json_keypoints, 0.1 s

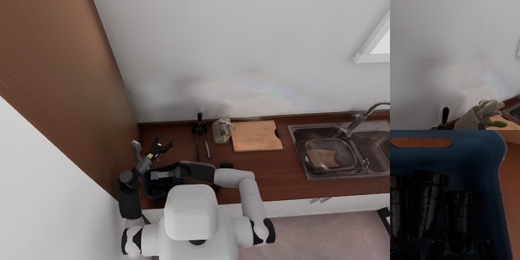R 406 163 31, 28 44 -85, 95 -1 31, 40. L 467 129 372, 80 -60 -1, -59 -78 18, 70. Camera -112 15 1281, 57 -4 -82, -7 -100 0
{"right": {"points": [372.4, 110.7, 133.8, 377.0, 163.6, 22.0, 434.5, 163.1, 40.5]}, "left": {"points": [371.6, 201.2, 372.7, 440.5, 93.3, 380.0, 493.9, 163.9, 363.8]}}

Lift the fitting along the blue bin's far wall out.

{"right": {"points": [372.0, 110.8, 133.7, 395.9, 163.5, 28.1, 414.9, 163.3, 34.3]}, "left": {"points": [371.6, 201.1, 372.7, 440.4, 93.2, 380.1, 494.0, 164.1, 363.8]}}
